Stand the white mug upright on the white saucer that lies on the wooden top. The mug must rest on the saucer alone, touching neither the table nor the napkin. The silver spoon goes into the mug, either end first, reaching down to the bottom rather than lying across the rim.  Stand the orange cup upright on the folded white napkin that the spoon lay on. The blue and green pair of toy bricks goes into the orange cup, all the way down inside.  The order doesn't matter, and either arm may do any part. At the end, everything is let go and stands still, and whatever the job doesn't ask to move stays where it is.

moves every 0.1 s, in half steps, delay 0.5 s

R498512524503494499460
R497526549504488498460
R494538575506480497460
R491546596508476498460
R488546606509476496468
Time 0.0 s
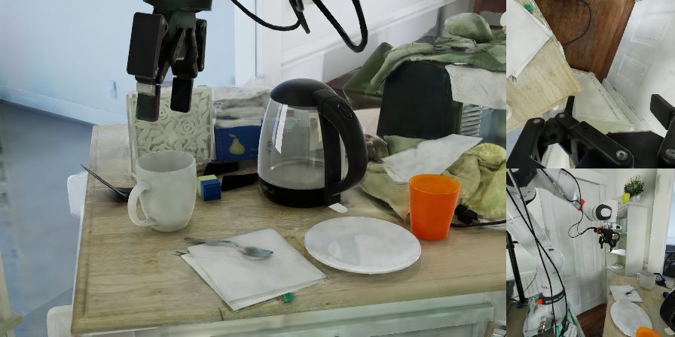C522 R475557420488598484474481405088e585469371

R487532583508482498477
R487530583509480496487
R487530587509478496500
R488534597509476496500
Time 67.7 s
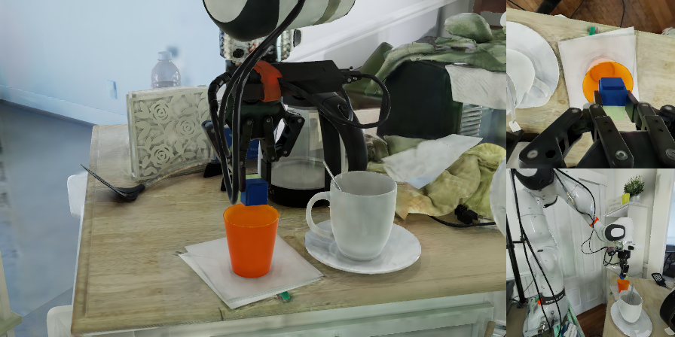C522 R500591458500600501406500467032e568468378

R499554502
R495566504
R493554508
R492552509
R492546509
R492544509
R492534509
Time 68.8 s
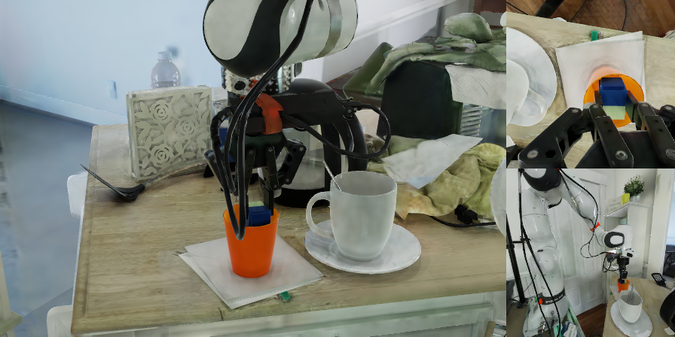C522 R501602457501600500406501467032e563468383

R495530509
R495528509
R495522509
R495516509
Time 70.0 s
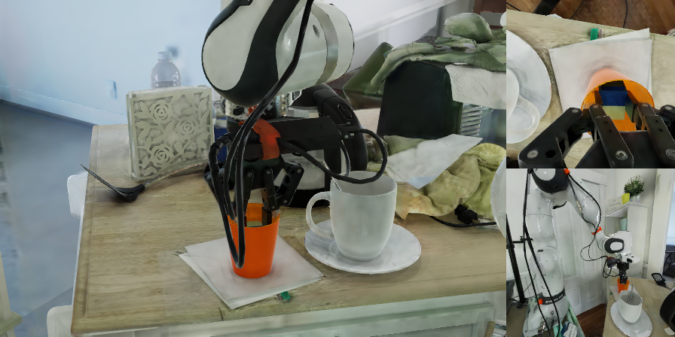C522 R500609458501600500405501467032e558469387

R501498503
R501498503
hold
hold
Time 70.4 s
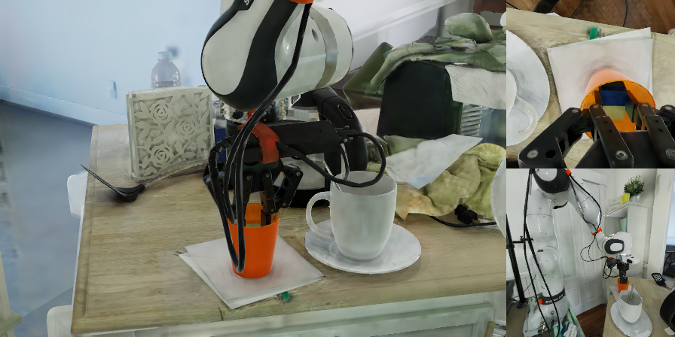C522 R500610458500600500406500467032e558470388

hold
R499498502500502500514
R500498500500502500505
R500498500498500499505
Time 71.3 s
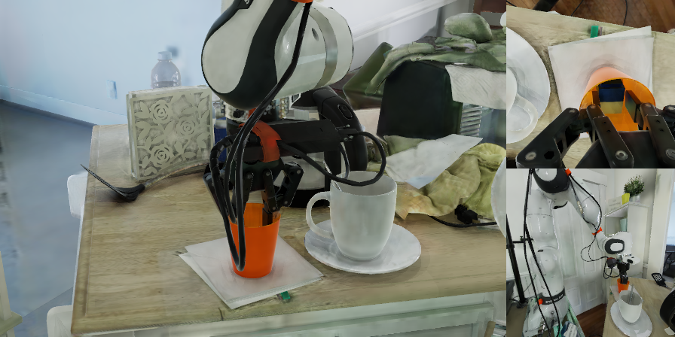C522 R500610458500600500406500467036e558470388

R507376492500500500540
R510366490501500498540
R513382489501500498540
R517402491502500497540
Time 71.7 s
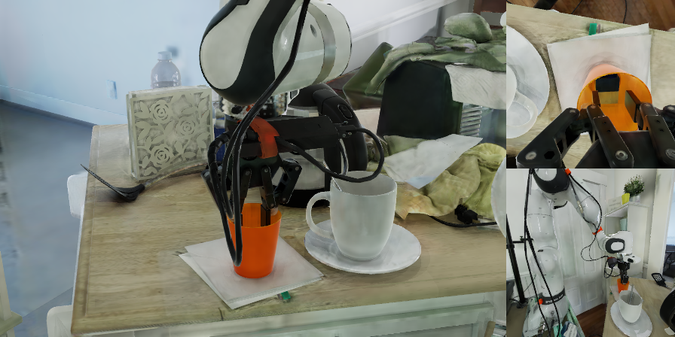C522 R499607459500600500406500467036e560469386

R518440492500502496531
R517470494501502494522
R516490496501502494513
R515498497500502493500
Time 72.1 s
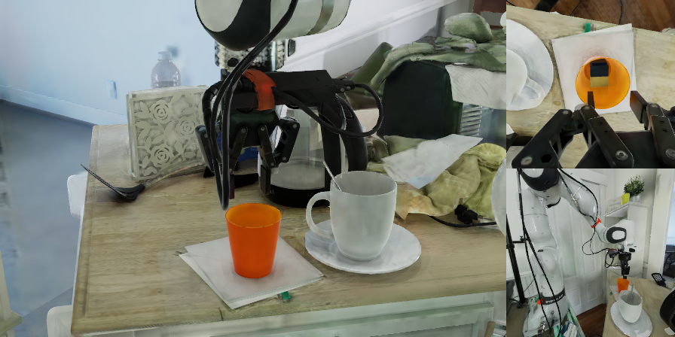C522 R497588459498600500406498466061e567468379

R515500497500502493500
R514500499501502494500
R513498501501502494500
R509498501
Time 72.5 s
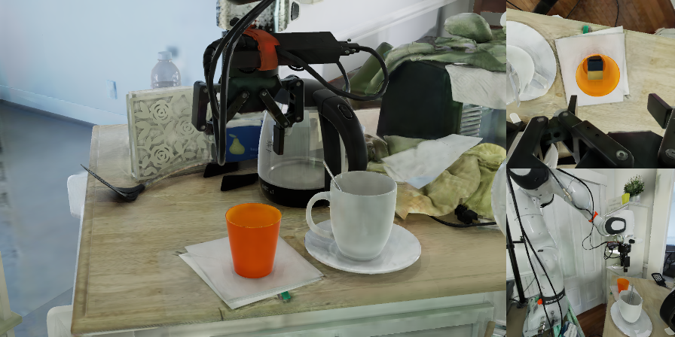C522 R498582458497600500406497466088e571468375

R506496501
R502496501
hold
hold
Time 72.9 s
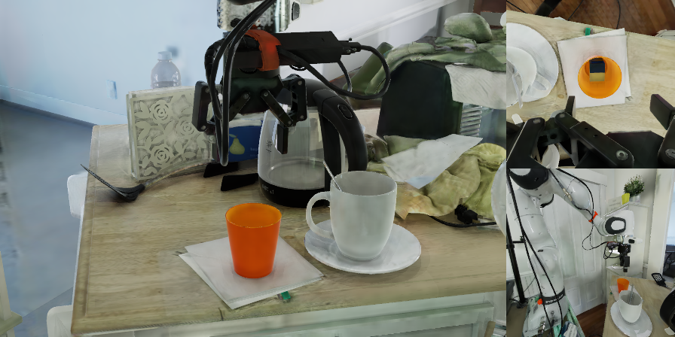C522 R499583458499600499406499466088e571468375

hold
hold
hold
hold
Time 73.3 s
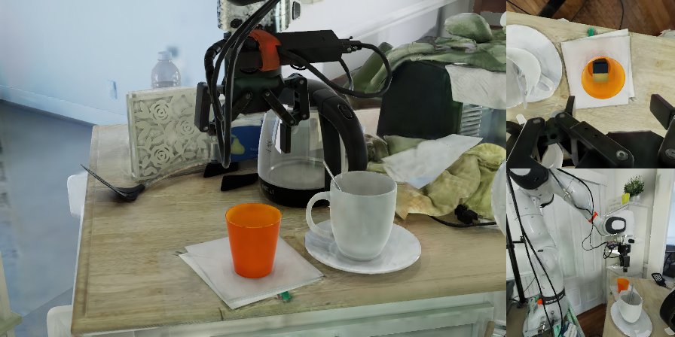C522 R500582458501600500406501467088e571468375

hold
hold
hold
hold
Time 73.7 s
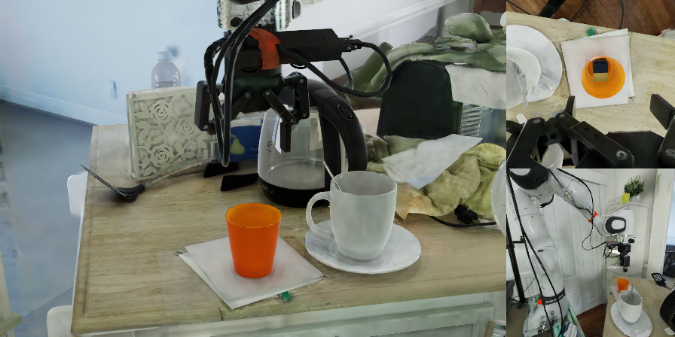C522 R500582458501600500406501467088e571468375

hold
hold
hold
hold
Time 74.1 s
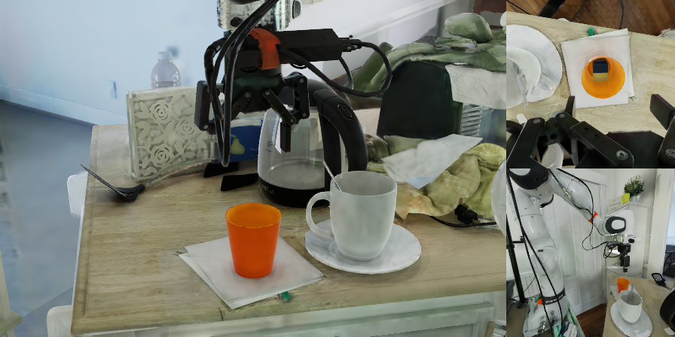C522 R500582458501600500406501467088e571468375

hold
hold
hold
hold
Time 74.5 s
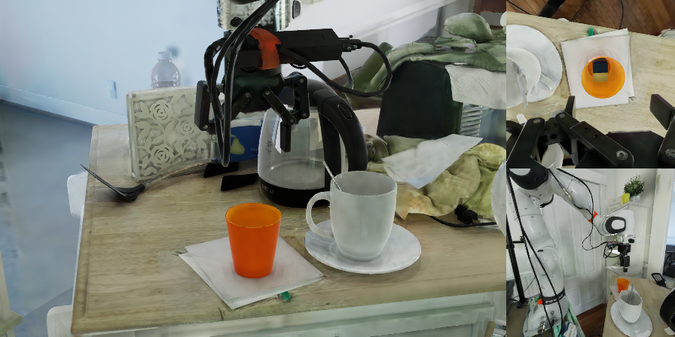C522 R500582458501600500406501467088e571468375

done
